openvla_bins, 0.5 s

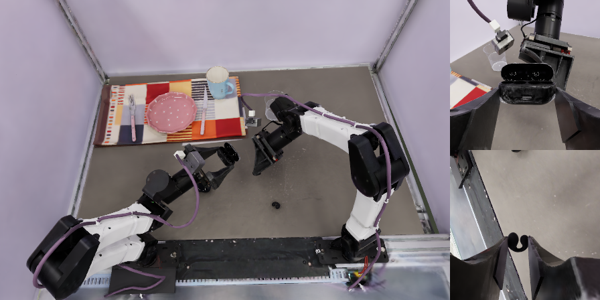R 100 58 936, -71 55 44, 41 -19 89, 26. L -6 23 854, 81 -57 13, 58 73 -36, 67. Camera 951, -5 -50 -87

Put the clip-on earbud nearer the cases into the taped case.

134 119 115 86 181 160 60 128 128 128 128 128 128 77
